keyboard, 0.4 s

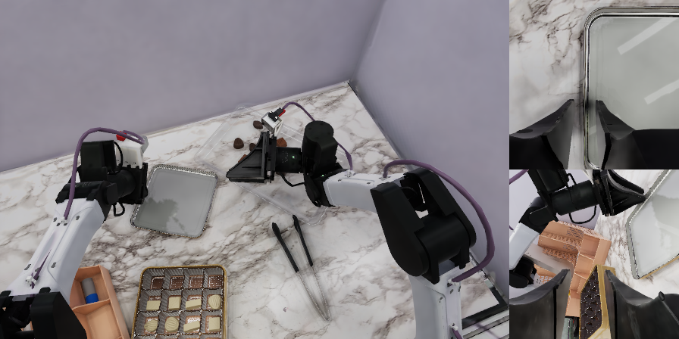R -44 612 372, -100 1 8, 4 94 33, 35. L -291 733 393, 11 77 63, 98 1 -17, 25. Camera 765, 0 85 53, 100 0 0

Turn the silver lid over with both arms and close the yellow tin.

R> x1 L> x1
